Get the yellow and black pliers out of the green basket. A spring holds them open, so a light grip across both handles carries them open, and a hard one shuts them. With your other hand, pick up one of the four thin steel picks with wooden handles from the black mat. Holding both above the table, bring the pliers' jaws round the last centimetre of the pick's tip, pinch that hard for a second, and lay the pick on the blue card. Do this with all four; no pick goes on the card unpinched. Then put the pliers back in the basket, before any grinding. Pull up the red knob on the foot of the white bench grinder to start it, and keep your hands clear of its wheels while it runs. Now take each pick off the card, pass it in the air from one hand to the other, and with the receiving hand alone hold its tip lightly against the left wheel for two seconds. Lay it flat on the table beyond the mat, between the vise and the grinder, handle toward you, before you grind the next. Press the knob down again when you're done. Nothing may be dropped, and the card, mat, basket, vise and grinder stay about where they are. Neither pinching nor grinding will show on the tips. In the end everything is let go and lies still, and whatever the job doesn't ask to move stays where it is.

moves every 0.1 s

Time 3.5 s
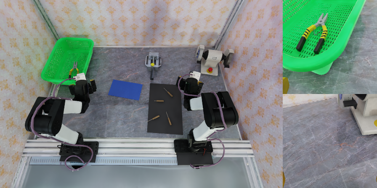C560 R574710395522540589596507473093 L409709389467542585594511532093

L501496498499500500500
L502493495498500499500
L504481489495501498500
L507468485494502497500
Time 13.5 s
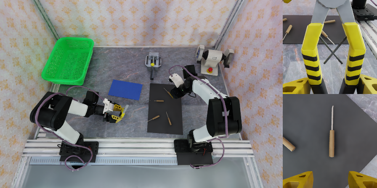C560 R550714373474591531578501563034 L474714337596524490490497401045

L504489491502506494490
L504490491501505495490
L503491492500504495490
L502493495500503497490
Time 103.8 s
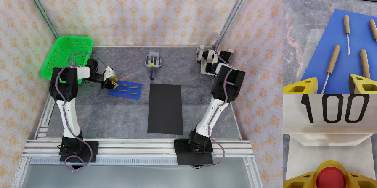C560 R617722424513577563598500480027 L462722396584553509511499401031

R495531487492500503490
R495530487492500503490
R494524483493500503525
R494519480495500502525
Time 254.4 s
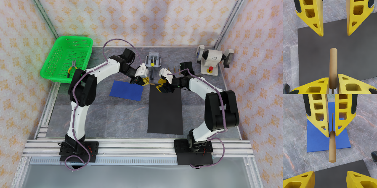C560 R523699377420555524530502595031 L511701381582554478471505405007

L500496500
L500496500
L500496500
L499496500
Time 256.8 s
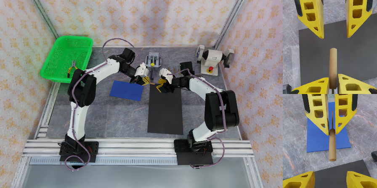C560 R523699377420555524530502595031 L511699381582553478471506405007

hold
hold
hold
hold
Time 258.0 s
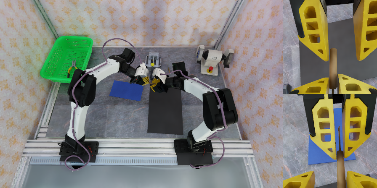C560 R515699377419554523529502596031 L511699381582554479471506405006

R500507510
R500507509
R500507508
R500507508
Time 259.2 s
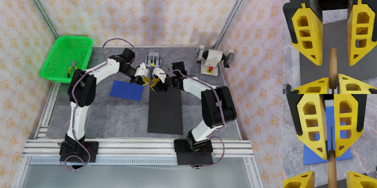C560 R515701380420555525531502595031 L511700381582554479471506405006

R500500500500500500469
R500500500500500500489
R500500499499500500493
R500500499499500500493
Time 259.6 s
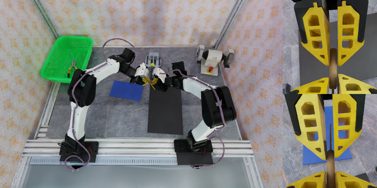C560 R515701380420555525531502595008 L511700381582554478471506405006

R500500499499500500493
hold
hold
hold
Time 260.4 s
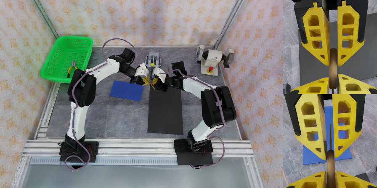C560 R515701380420555525531502595008 L511700381582554478471506405006

hold
hold
L500500500500500500525
L500500500500500500525
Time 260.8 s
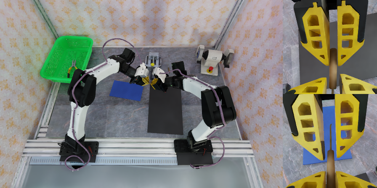C560 R515701380420555525531503595008 L511700381582554478471506405020

L500500500500500500519
hold
R500501498
R500501498
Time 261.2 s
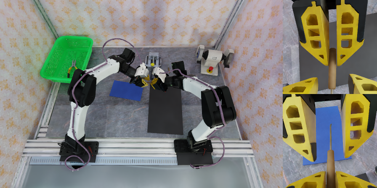C560 R515701380420555525532503595008 L511700381582554478471506405030

hold
hold
L494496501
L487492503
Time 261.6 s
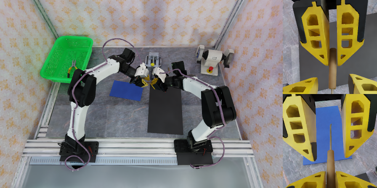C560 R515701380420555525532503595008 L511700381581554478471506405030

R507500497 L473484502500496500500
R514500495 L459476502500491499500
R535498493501503500493 L451472493500480499500
R553494492501507500493 L451471486500471498500
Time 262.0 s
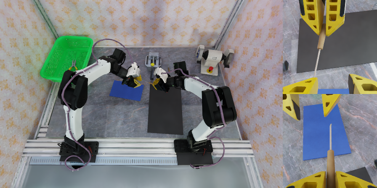C560 R520702380422556526534504594008 L497697378582555485482500402030

R566492502502519501493 L455474484501463498500
R565490511503527501493 L458473492503458497500
R561493519502533501493 L456480500503455497500
R562493529503539500493 L453488502503454497500
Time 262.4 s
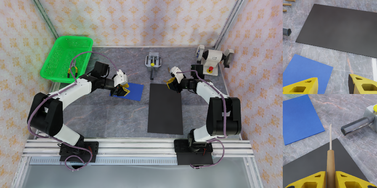C560 R540700382431557545558506581008 L482693366581556515519498402030

R566491537504543498493 L458501505503461497500
R569489540505545498493 L463511507503469498500
R572487542506547497493 L474510513504478498500
R575487541506548497493 L482505515505484498500
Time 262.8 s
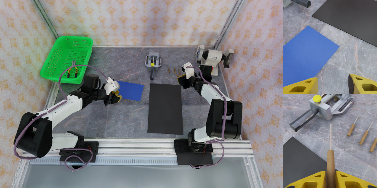C560 R558700392457559568586505551008 L470700361574559534545495411030

R577487540506549497493 L491494517507490498500
R579487540506550497493 L496488517508493497500
R578488542506549497493 L498486516508495497500
R578486543507547496493 L498487515508496498500
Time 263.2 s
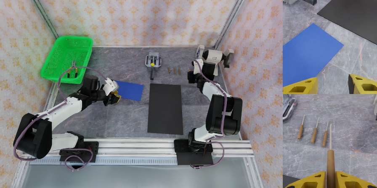C560 R574702400486562577599503515008 L469701362573558537549495413030

R564493540508538496493 L498488513507496498500
R551502535509528496493 L498488513507496498500
R536505527509519497493 L498490511506497499500
R527502522509513497493 L499493508504498499500
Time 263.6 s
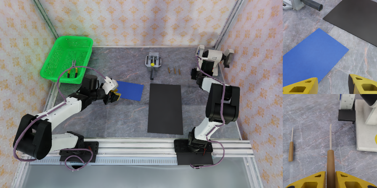C560 R587708408508564577599501488008 L469698365572555542551498414030

R522489518510509497493 L500497504
R519483515511507496493 L500498502
R517481513510506496493
R517483512509506496493
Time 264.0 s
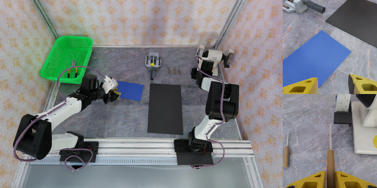C560 R588709410510562578599501486008 L469698366572554543552500414030

R516485510508506497493
R516485510507506497493
R514487509507505497493
R509489508505503498493
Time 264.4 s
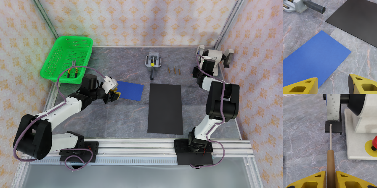C560 R591706411515558580598500482008 L469698366572554543552500414030

R504493505503502499493
R501497502
hold
hold
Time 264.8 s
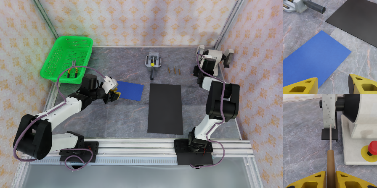C560 R592704413516556581598499481008 L469698366572554543552500414030

R499502499
R499502499
R499502499
R499502499
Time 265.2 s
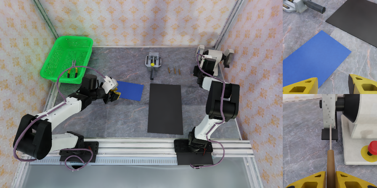C560 R592704413516556581598499481008 L469698366572554543552500414030

R499502499
R499502499
R499501499
R499502499
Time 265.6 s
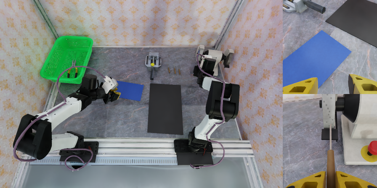C560 R592704413516556581598499481008 L469698366572554543552500414030

R499502499
hold
hold
hold
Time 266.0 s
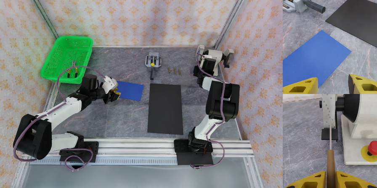C560 R592704413516556581598499481008 L469698366572554543552499414030

hold
hold
hold
hold
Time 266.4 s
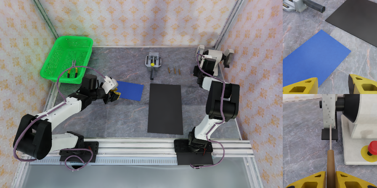C560 R592704413516556581598499481008 L469698366572554543552499414030

hold
hold
hold
hold
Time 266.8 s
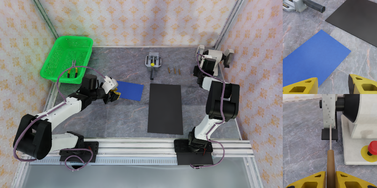C560 R592704413516556581598499481008 L469698366572554543552499414030

hold
hold
hold
hold
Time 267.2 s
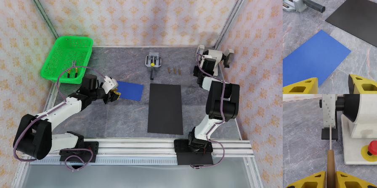C560 R592705413516556581598499481008 L469698366572554543552499414030

hold
hold
hold
hold
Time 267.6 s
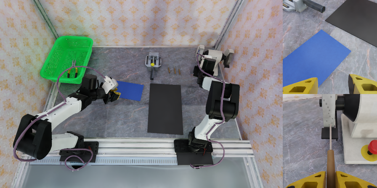C560 R592705412516556581598499481008 L469698366572554543552499414030

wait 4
R500504501
R500508502
R500512503499500500493
R500512505
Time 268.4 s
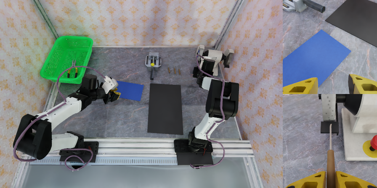C560 R592709412516559579598499481008 L469698366572554543552499414030

R500509506501500500493
R500505507
R500502505
R499502503
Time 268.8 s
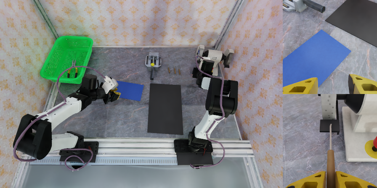C560 R592710413516559579598499481008 L469698366572554543552499414030

R499502502
R499502502
R500502503
R499502504
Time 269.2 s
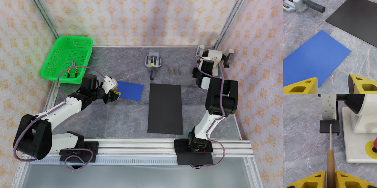C560 R593711414516558580598499481008 L469698366572554543552499414030

R500502504
R500502504
R500501504
R500501504
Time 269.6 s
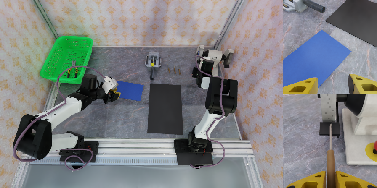C560 R593711415516557580598499481008 L469698366572554543552499414030

R500502504
R500502504
R500502504
R500502504
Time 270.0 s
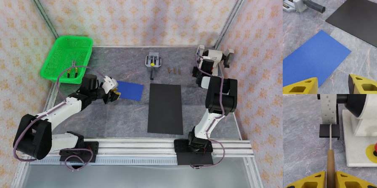C560 R593711416516557580598499481008 L469698366572554543552499414030

R500502503
R499502503
R499502502
R499502501
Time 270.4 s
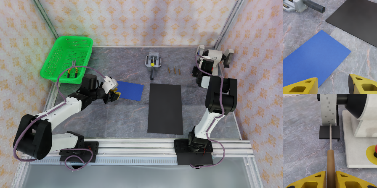C560 R593711416516557580598499481008 L469698366572554543552499414030

R500501501
hold
hold
hold
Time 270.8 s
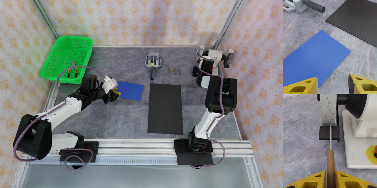C560 R593711416516557580598499481008 L469698366572554543552499414030

hold
hold
hold
hold
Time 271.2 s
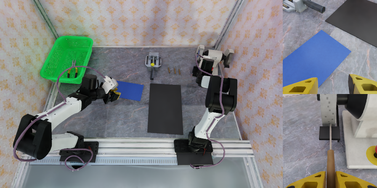C560 R593711417516557580598499481008 L469698366572554543552499414030

hold
hold
hold
R500501500
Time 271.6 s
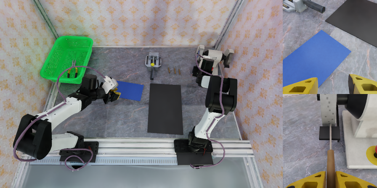C560 R593711417516558580598499481008 L469698366572554543552499414030

R500501501
hold
R500501501
hold
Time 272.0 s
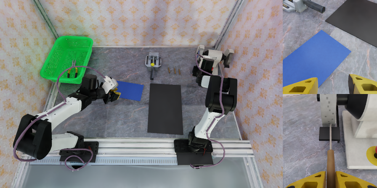C560 R593711417516558580598500480008 L469698366572554543552499414030

hold
hold
hold
hold
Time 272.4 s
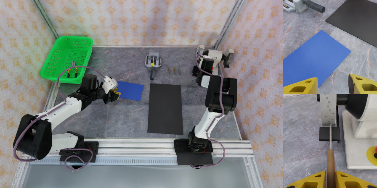C560 R593711417516558580598500480008 L469698366572554543552499414030

hold
hold
hold
hold
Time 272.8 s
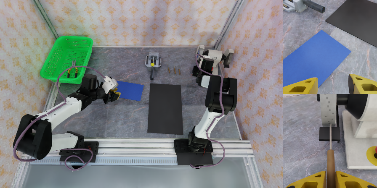C560 R593711417516558580598500480008 L469698366572554543552499414030

hold
hold
hold
hold
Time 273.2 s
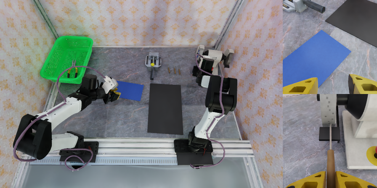C560 R593711417516558580598500480008 L469698366572554543552499414030

hold
hold
hold
hold
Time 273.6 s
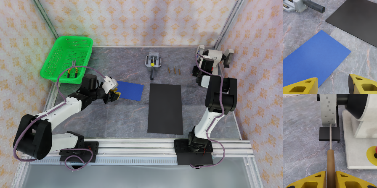C560 R593711417516558580598500480008 L469698366572554543552499414030

hold
hold
hold
hold
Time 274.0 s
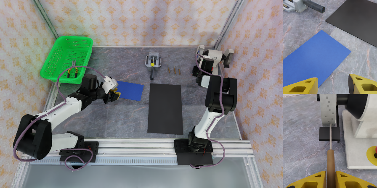C560 R593711417516558580598500480008 L469698366572554543552499414030

hold
hold
hold
hold
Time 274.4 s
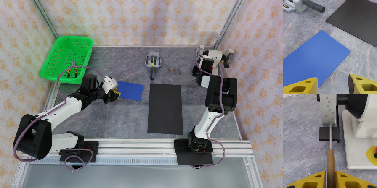C560 R593711417516558580598500480008 L469698366572554543552499414030

hold
hold
hold
hold
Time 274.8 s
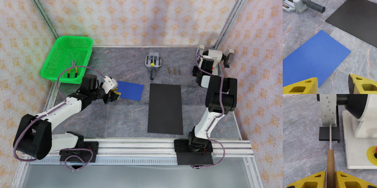C560 R593711417516558580598500480008 L469698366572554543552499414030

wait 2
R499500494
R497498487
R492496473500499500494
R486493459500498500494
R471499470500492500494
R457503490501486499494
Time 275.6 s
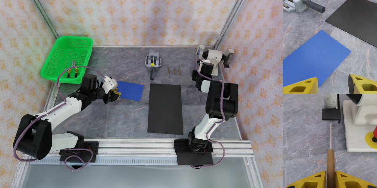C560 R589712409514559579598500482008 L469698366572554543552499414030

R450508513503483499494
R451511523505482499494
R466514530506486499494
R477506537510489499494
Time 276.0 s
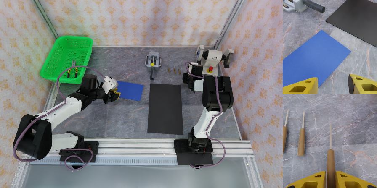C560 R576724412502565576600502496008 L469698366572554543552499414030

R487497539513493498494
R491496537513494498493
R493495528512495498494
R493494521512496498494
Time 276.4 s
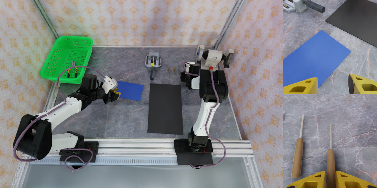C560 R575730420501563578600502498008 L469698366572554543552499414030

R493492514511496498493
R493495510509496498493
R494495507507496498493
R494496504505496498493
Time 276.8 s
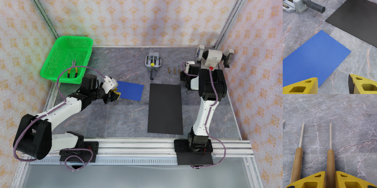C560 R575730422501559581600501498008 L469698366572554543552499414030

R494495503504496498493
R494496502504496498493
R494496502504496498514
R494496502503496498510
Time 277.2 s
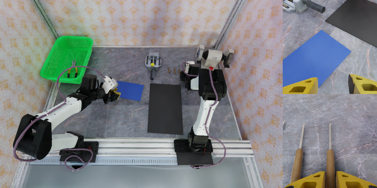C560 R575730423500558581600501499014 L469698366572554543552499414030

R494496501503497499508
R496496500502498499500
R497496500
R499497500
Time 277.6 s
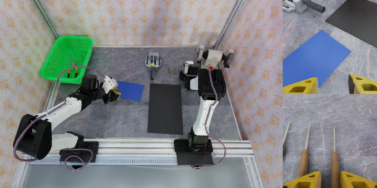C560 R574730423499557582600500501018 L469698366572554543552499414030

R500497500
R501490496
R501482492
R505464479497503500508
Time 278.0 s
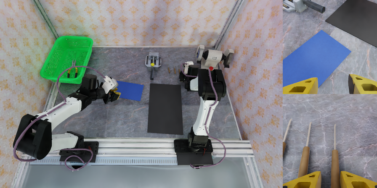C560 R573729421499558582600500502019 L469698366572554543552499414030

R508446467493506501508
R521441459485513501523
R533450454478520501519
R558479456474521502516
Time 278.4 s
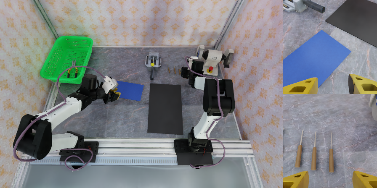C560 R575710413502562578600501497045 L469698366572554543552499414030

R581497461474520502507
R595506469480515501500
R590504478486508501500
R564506499492500501500
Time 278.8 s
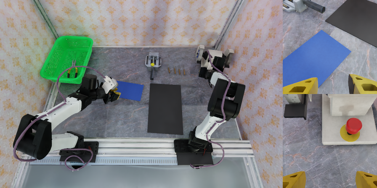C560 R606710407516573566597499477050 L469698366572554543552499414030

R543511514493497502500
R520510518495496502500
R507505517496496502500
R502500508497498502500
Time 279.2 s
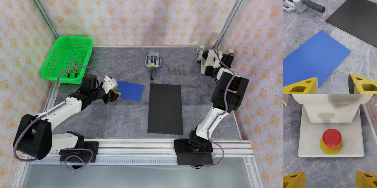C560 R614714412514575565598499480050 L469698366572554543552499414030

R502498502497500502500
R502498498497500502500
R501499497497501502500
R501499497497501502500
